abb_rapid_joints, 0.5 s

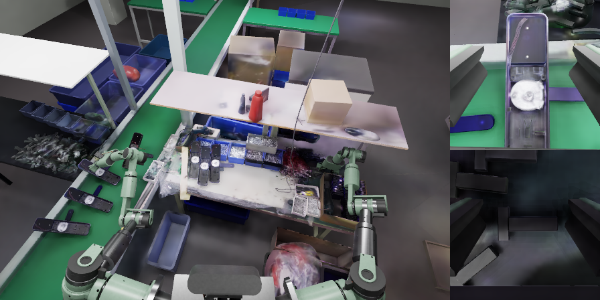R joints 162 -54 -103 -14 33 73 4, 754 -638 10, 29 -11 -95, -37 -93 -1, 59. L joints 32 87 -108 -56 56 91 -62, 661 736 167, 24 79 -57, 96 -29 0, 58. Camera -108 5 1244, 63 0 -77, 2 -100 2
T_ROB_R: MoveAbsJ [161.7,-54.0,-103.3,-14.1,32.9,73.2,4.2], vmax, fine, tool0;
T_ROB_R: g_MoveTo 58.8;
T_ROB_L: MoveAbsJ [31.5,87.4,-107.8,-55.7,55.5,90.8,-62.5], vmax, fine, tool0;
T_ROB_L: g_MoveTo 58.4;

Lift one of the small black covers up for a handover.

T_ROB_R: MoveAbsJ [161.7,-54.0,-103.3,-14.6,32.7,73.6,4.1], vmax, fine, tool0;
T_ROB_R: g_MoveTo 31.0;
T_ROB_L: MoveAbsJ [31.6,87.5,-107.9,-55.2,55.6,90.8,-62.9], vmax, fine, tool0;
T_ROB_L: g_MoveTo 60.7;
